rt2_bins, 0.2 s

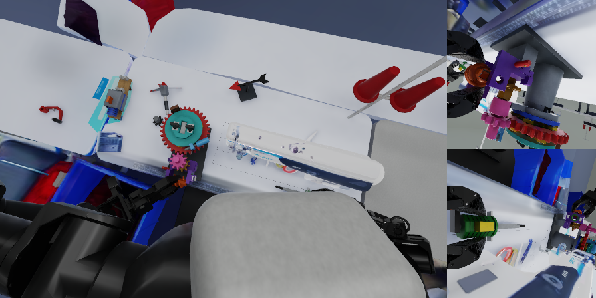R 220 -271 27, 16 87 -47, 96 -3 27, 38. L 155 222 93, 70 -67 -26, 36 2 93, 40. Camera 149 58 863, 20 5 -98, 24 -97 0

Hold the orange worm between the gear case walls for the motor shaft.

0 128 128 128 128 128 128 189 130 128 128 128 128 128 181
